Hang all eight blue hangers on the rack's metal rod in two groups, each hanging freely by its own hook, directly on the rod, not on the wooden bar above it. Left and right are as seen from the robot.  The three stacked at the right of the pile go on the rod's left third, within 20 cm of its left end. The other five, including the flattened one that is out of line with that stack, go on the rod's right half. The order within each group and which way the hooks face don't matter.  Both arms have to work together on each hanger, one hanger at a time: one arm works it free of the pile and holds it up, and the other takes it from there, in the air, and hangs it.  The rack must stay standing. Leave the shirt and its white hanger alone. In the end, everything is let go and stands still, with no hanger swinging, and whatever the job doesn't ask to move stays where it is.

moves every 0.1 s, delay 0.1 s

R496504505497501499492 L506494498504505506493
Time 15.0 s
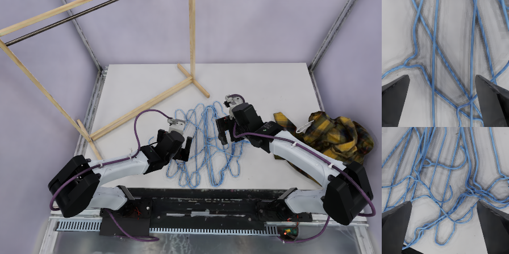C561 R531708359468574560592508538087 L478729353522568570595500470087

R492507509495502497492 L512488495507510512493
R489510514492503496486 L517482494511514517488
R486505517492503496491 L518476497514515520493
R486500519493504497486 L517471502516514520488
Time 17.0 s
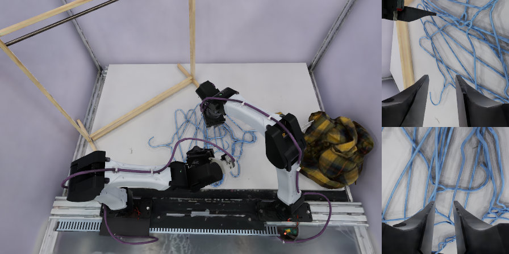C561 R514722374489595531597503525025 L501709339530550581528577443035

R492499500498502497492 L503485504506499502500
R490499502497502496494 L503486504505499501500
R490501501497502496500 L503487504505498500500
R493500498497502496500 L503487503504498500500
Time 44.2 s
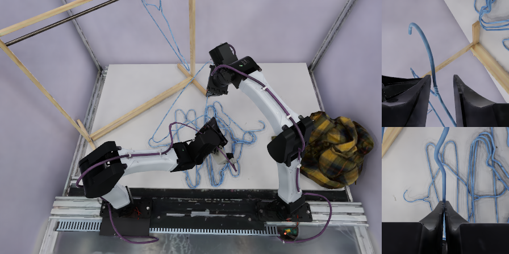C561 R511685391471583548593536494003 L515697365547543577444582488030

R500498500 L501496503
R500498500 L500498501
hold
hold
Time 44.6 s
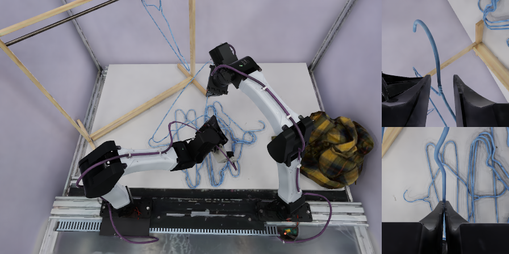C561 R511685391471583548593536494003 L515696366547542577444582489030

R500498500
hold
L499498500500500500483
L499496500500500500483
L499496500500500500474
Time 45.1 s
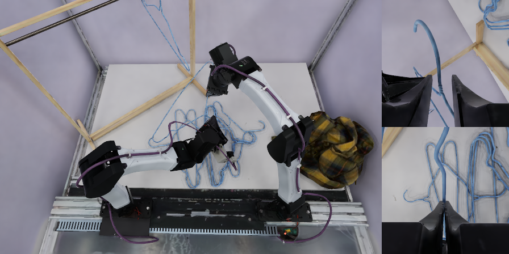C561 R511685391471583548593536494003 L515696366547542577444582489014

L499497500500500500486
L499498500500500501492
L499498500
R500499500500500500515 L499498500
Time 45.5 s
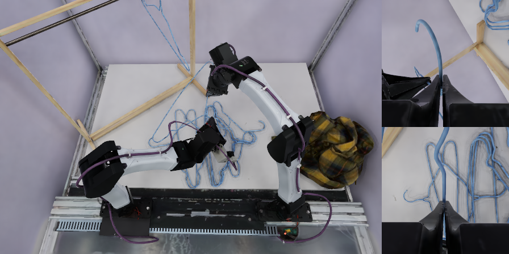C561 R511685391471582548593537494003 L515696366547542577444582489003

R500499500500500500515
R500499500500500500513
hold
R501502499
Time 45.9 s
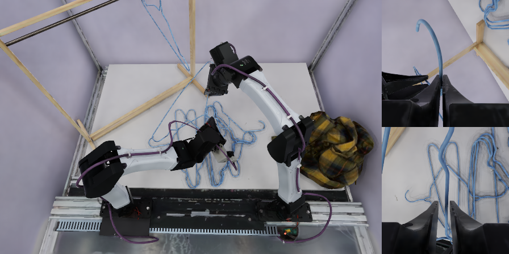C561 R510684391470582549593537494017 L515696366547543577443582489003

R501502499 L499498500
R501502499 L499498500
R502499497 L499497500
R503496495 L499497500
R507484488 L500498500
R512472481 L500498500
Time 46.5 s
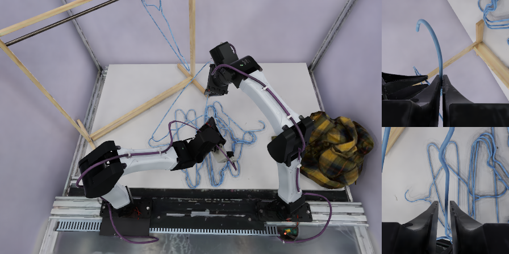C561 R511684391470582548593537494017 L515696366547543577443582489003

R522467479500500499500 L487492504500497491497
R532468478499500498500 L475486508500494484497
R537473477499499497500 L464482511500491476497
R538476479499499497500 L461485511499490472497
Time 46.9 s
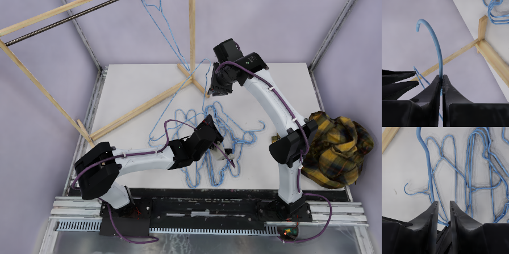C561 R517677386472583547593535493017 L509691369547537580452587488003

R531484480499498496500 L465490509498491471497
R525493480497497496500 L469493508497492470497
R517503481496497495500 L473490507497493470497
R513510481495497494500 L475486507498493469497
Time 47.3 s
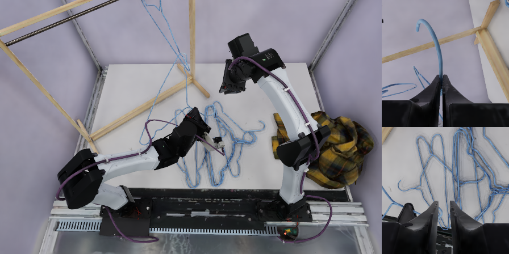C561 R524673384474584548594533493017 L499686372546527584473595484003

R509516482494497494500 L479478507499494468497
R506517483494497494500 L481475508499495468497
R502518483494497494500 L485471509500496469497
R499518483494497494500 L489468510500497470497
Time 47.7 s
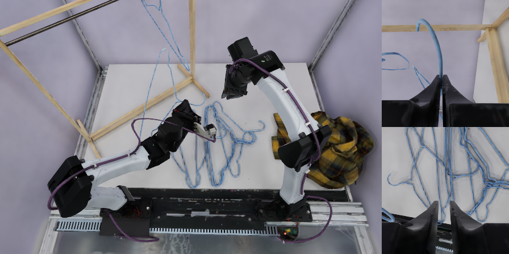C561 R526678381477588542596528494017 L490675376544511589506599485003

R495519483494497494500 L493464513501498472497
R493521483495497493500 L496458516502499472497
R493525484495498492500 L497454520504500473497
R493529486494499492500 L497455521505500473497
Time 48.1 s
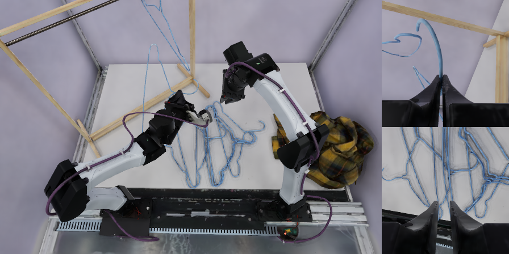C561 R524681378478590538597526496017 L486666380542502591526596486003

R493530489495500492500 L497460524505501475497
R492531491496500493500 L498465528504502476497
R491534493496500493500 L500471530503502478497
R491536493496501493500 L499474532503503479497
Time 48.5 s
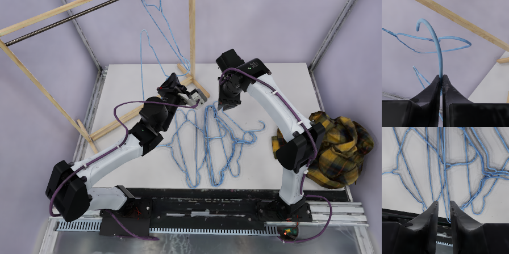C561 R522688374482593532598519498017 L481649389536486592549587494003

R491537493497501493500 L498474532504503479497
R492538493497501493500 L496474532504503479497
R492539492497501494500 L495473533504503479497
R492538492498501494500 L495473533505504479497
